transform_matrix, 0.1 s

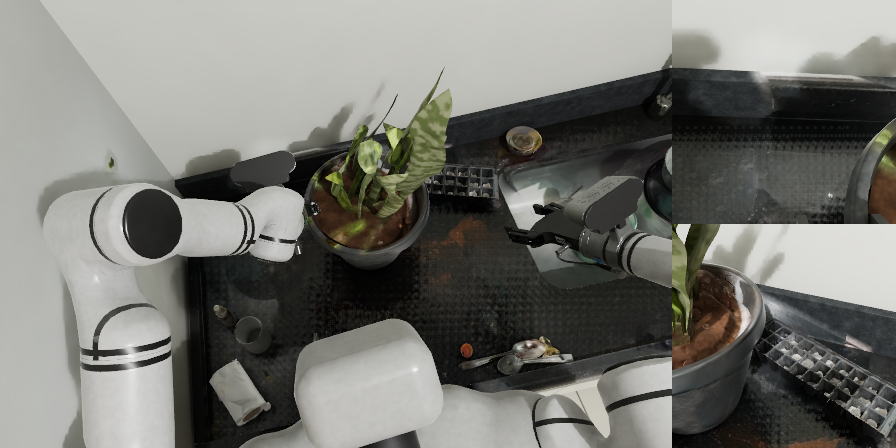R 340 -315 218, 69 29 -66, 39 -92 1, 62. L 475 78 192, 56 -1 -83, 3 -100 4, 47. Camera 1 1 960, 49 1 -87, -18 -98 -11
right matrix: 0.609 0.392 0.690 0.340 0.264 -0.920 0.290 -0.315 0.748 0.006 -0.664 0.218; gripper: 0.062
left matrix: 0.826 0.032 0.563 0.475 0.047 -0.999 -0.012 0.078 0.562 0.037 -0.826 0.192; gripper: 0.047

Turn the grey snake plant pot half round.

right matrix: 0.609 0.392 0.690 0.340 0.264 -0.920 0.290 -0.315 0.748 0.005 -0.663 0.218
left matrix: 0.825 0.162 0.541 0.459 0.138 -0.987 0.085 0.102 0.547 0.004 -0.837 0.187; gripper: 0.044
